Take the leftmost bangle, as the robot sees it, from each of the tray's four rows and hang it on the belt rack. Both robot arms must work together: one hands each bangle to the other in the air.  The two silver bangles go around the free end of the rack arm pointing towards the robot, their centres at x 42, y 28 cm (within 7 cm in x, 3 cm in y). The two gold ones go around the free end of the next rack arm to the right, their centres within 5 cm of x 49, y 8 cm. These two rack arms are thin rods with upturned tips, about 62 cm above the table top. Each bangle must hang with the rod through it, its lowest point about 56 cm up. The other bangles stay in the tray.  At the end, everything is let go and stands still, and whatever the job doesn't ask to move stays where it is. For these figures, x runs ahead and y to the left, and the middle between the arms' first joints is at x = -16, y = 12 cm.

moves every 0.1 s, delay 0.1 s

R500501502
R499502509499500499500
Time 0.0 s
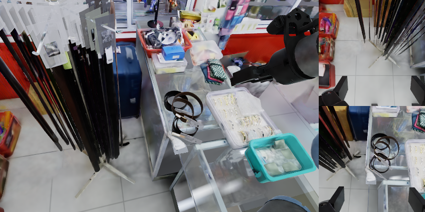C552 R569584344485586549596501526087 L396589299490588547597498525087

R498505520498500498500
R497508532496500496500
R498513542496501496500
R499520551494501495500
R503528560494501495500
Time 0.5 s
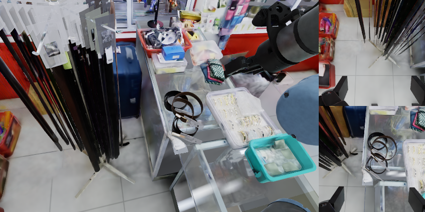C552 R568588357490588545597498526087 L396589299490588547597498525087

R507536568492500494500
R513546573492500494500
R520557577491500495500
R528569577490501496500
R537579576489501496500
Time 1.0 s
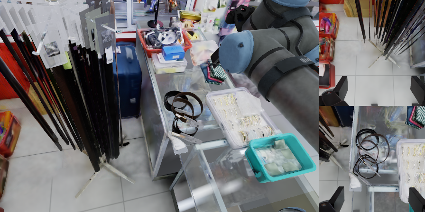C552 R573608389498594534596493526087 L396589299490588547597498525087

R544590571489501497500
R551598565490500498500
R556606556490500499500
R560609546490500499500
R561611535490500500500
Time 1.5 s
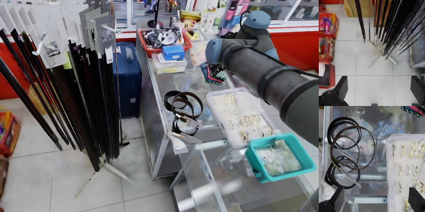C552 R592646418502598519596493526087 L396589299490588547597498525087

R560609524491500501500
R556604514492500501500
R551595505493501501500
R544583500494501501500
R536569496495501502500
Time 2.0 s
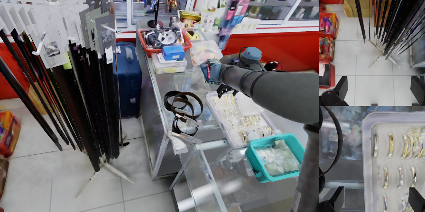C552 R621699428501600504597498526087 L396589299490588547597498525087

R526552496496500502500
R516532497
R507513499
R502503500
hold
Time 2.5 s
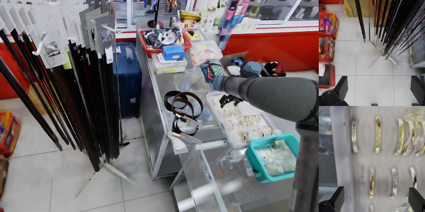C552 R630716427499600500597501526087 L396589299490588547597498525087

hold
hold
R499505498500500500460 L504500502502501500500
R499509495500500500460 L507500504504501501500
R498511493500500500460 L511500506507502501500
R498511493499500500460 L513499507508502502500
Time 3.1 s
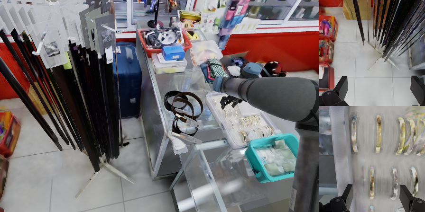C552 R630717427499600500597500526067 L397589300490586549597497524087

R497511494499500500471 L514499507508503501500
R497511494500500500479 L514499507508503502500
R498511495500500500495 L513500507508503501500
R499511497 L514499507508503502500
R499511499 L513499507508503501500
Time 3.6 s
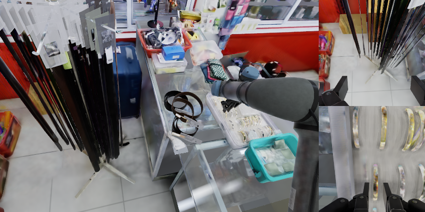C552 R629722424499600500597501526021 L404589303490578561598497520087

R500509501 L514499507508503502500
R500506501500500500478 L514500507508503502460
R500504501500500500478 L514499507508503502460
R499502500500500500481 L514499507508503501460
R499501500500500500493 L514499507508503501461
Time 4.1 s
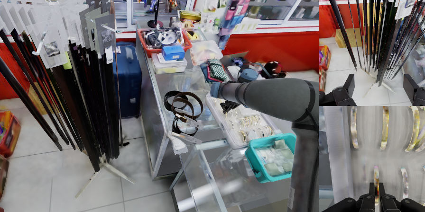C552 R629725424499600499597501526007 L410589307492570571599497514063

R499492499500500500493 L522491510510503502476
R499483499500500500493 L529482514511503502485
R499467500 L541472520512504502500
R500456501 L546468523511504502500
R500454501 L550466524511504502500
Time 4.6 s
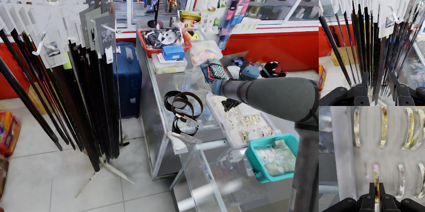C552 R629720424499600499597501526007 L421583312493558581600498510031

R500457501 L550466524511504501500
R500474501 L532478515507503501500
R500487501 L513491507503501500500
R500498501
R500498501
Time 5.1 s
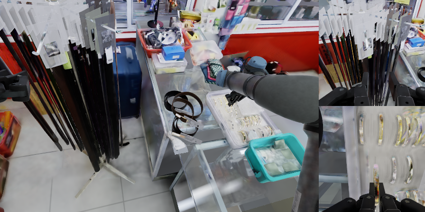C552 R629706424499600499597501526007 L438572321496547588600499504031

R500498501
hold
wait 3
L500499502
L501499507500501501500
L503500515501501502500
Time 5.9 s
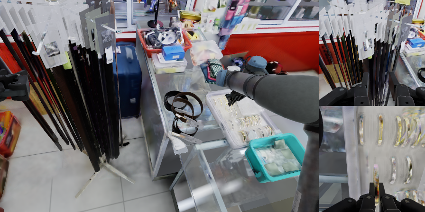C552 R629706424499600500597501526007 L438572321496547588600500505031

L506502524501502503500
L510504532502502503500
L516506539502502503500
L525508545503502503500
L535512549504502503500
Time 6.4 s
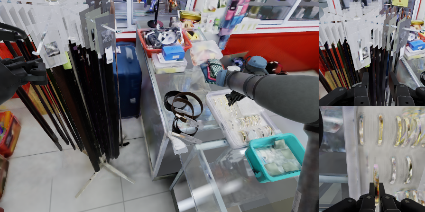C552 R629706424499600500597501526007 L442573335496544590600504502031

L545516549505503503500
L556521547506503502500
L566525542507503501500
L575530535508502500500
L581534525508502499500
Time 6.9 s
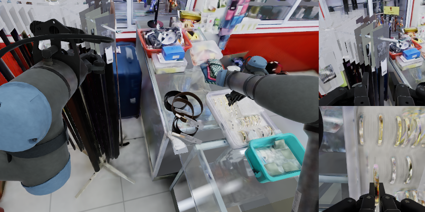C552 R629706424499600500597501526007 L465582356499536593600508499031

L584537514508502498500
L583539503508503497500
L579539494507503496500
L572537487506502496500
L562534483505502496500
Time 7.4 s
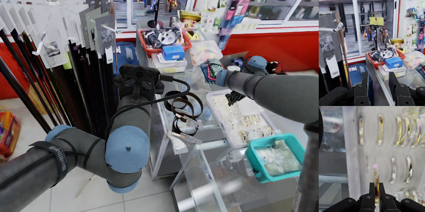C552 R629706424499600500597501526007 L502599360503523597600504496031

L550530482505502496500
L536523484503501497500
L522514489502500498500
L509506495
L502502499
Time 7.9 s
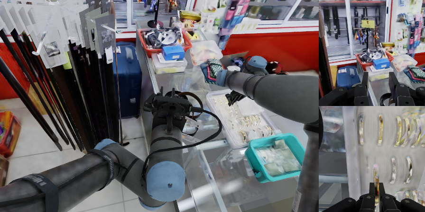C552 R629706424499600500597501526007 L521610354506518598600500494031

hold
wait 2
R493495501
R475481504500502500493
R449460507500503500493
R423440505499505500493
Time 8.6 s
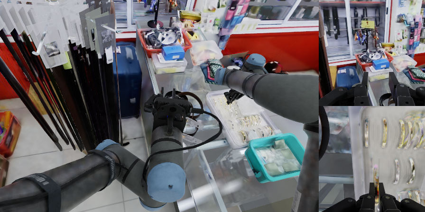C552 R626703425499600500597501525007 L521610354506517598600499494031

R402423499498506501493
R386410488498508501493
R377400475499508501493
R421435480499505500493
R422435468498506500493
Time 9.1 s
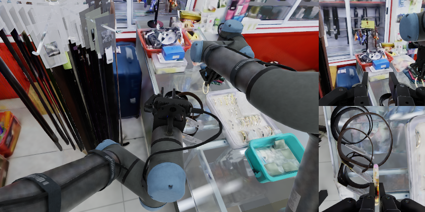C552 R577663420498600498599502514007 L521610354506517598600499494031

R415427453498507500493
R425435458499506500493
R436439451499505500493
R436437438498507499493
R421416415498508499493
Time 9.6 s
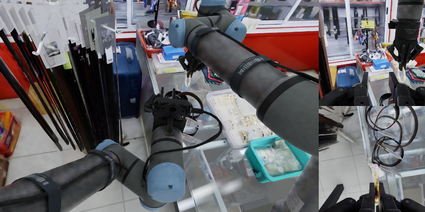C552 R550639405498600496600502506007 L521610354506517598600499494031

R442430420498507499493
R458444429498506499493
R473459445499505499493
R485476466499503499493
R494490486
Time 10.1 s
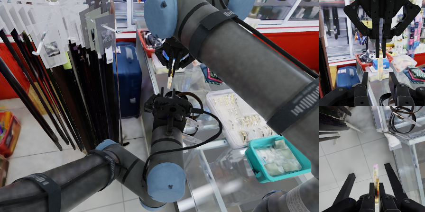C552 R523606369499600493600500494007 L521610354506517598600499494031

R498499497
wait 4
L501500505
L502500511
L502499515
L502498515
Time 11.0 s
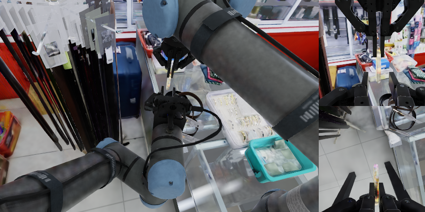C552 R522605366500600493600500494007 L521610356506517598600499494031

L502498514
L503499513
L502500509500500500468
L501499505500501500468
L500499502500501500469
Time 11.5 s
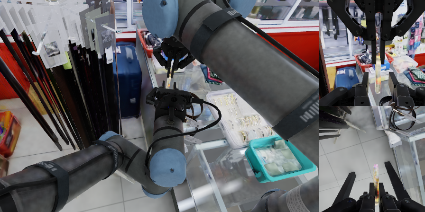C552 R522605366500600493600500494007 L522610362506518598600499494023

L500498501500500500485
L501498500500500500493
L500498500500500500493
R500499500500500500517 L501498500501500500493
R500498499500500501517 L500498500
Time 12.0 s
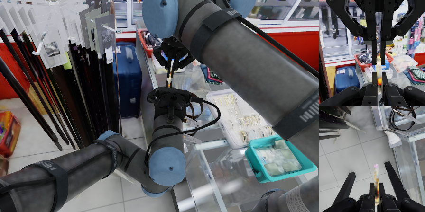C552 R522605367500600493600500494007 L522610362506518598600500494007

R500492499500500500517 L500498500
R500487500500500500505
R504483502501499500500 L497497501499501500493
R506485503 L493494503499502500493
R509485504501498500500 L490492504499503500493
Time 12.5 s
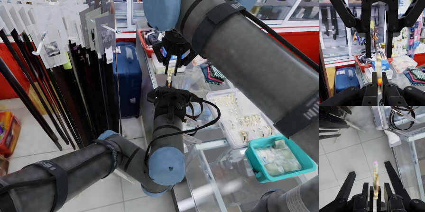C552 R522601366500600493600500494024 L522609362507518598600500493007

R507488503 L492494503
R516483507501495500500 L481486508497506501493
R526477510502492501500 L469477513495510502493
R535470514503490501500 L457468517494513502493
R536470514503490500500 L458468517494513502493
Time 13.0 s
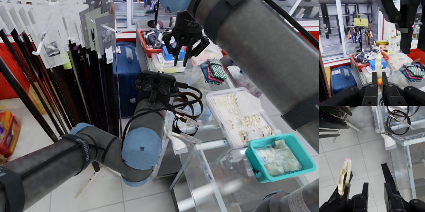C552 R529593369499600494600501502024 L513603366517523596599500483007

R536467514503490500500 L457468518493513502493
R536468514502489500500 L457467518493514502493
R535470514502490500500 L458466518494513502493
R535471514502490500500 L459468517495513502493
R528477511502492500500 L467474514496510502493
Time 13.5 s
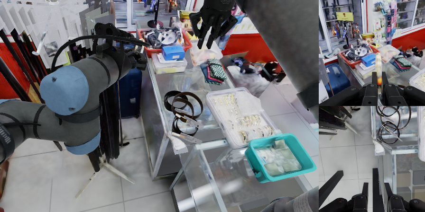C552 R546579376500600498598501518024 L493588374536534587593500462007

R522482508502494500500 L474479511497508501493
R511490504501497500500 L487489506498504500493
R505495502 L494495503
hold
hold
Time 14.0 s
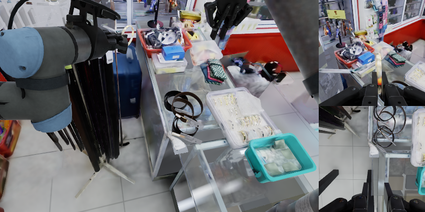C552 R552574378500600500597500525024 L485582378543538582589499454007

hold
R502503504
R505513513
R511529525
R518546537
R527561546
R537576551
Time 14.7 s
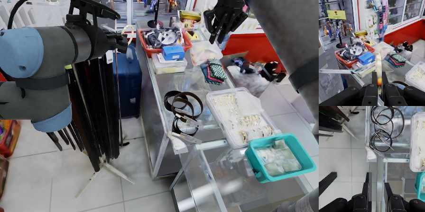C552 R557585389500600500597500525024 L485582378543537582589499454007

R548589552
R559600548
R569608541
R578615529
R584619517
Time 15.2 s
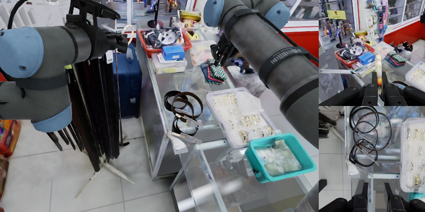C552 R582629411500600500597500525024 L485582378543537582589499454007

R587619502
R587615489
R584609475
R578602465
R569592458
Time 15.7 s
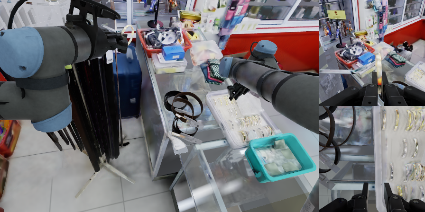C552 R617677410500600500597500525024 L485582378543537582589499454007

R559580455
R548566455
R537553459
R526538468
R516523479
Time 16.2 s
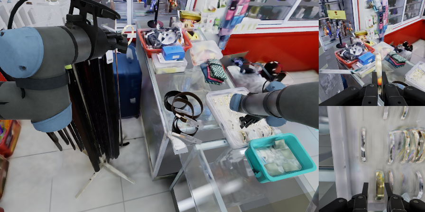C552 R645714390500600500597500525024 L485582378543537582589499454007

R507510490
R502503497
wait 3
R500502499 L496500503
R500504499 L492501506
R499505500 L489502509
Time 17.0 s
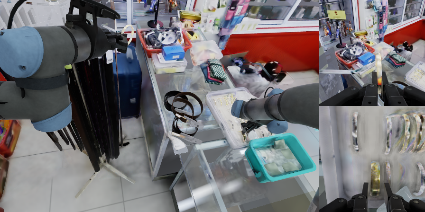C552 R648718386500600500597500525024 L484581378543537582589499454007

R499506500 L489503509
R499506500 L488504509
R500506499 L488505509
R499505499500501500500 L488506508
R499505499 L488506507
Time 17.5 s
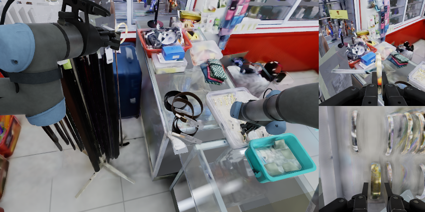C552 R648720386500600500597500525024 L479583382543537582589499454007

R499505500 L488506507
R500505500 L488506507
R500505500 L488506507
R500504500 L488506507
R500504500 L488507507
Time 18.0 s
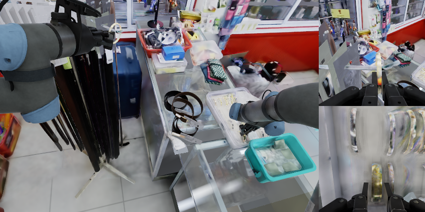C552 R647723386500600500597500524024 L474586385543537582589499454007

R500504500 L489507507
R500504500 L490509506
R500504500 L492510506
R500503500500501500476 L495508504500500500514
R500502501500501500476 L498506501500500500511
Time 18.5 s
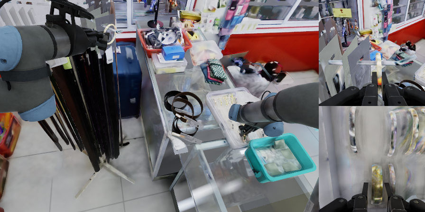C552 R647724386500600500597500524022 L469589388543537582589499454007

R500501501500500500478 L499503500500500500511
R500501501500500500485 L499502500
R500492500500500500485 L496495494500497500500
R500483500500500500485 L493489488501494500500
R500466500 L490479476503488499519
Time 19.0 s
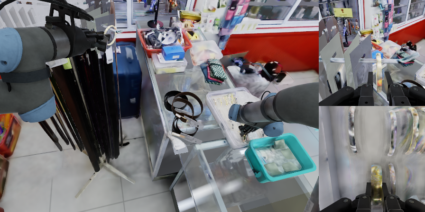C552 R647724386500600499597501524015 L468589387541537583590499456018

R500456501 L489474468504485498519
R500454501 L492473465504485498519
R500458501 L495476468504487499506
R500474502 L499487481502492500500
R500487502 L499495491501497500500
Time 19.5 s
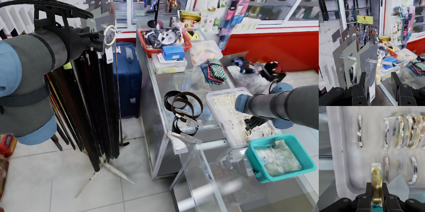C552 R647707385500600499597501524015 L465578374524531592597500475037

R500498502
R500498501
R500498501
hold
hold
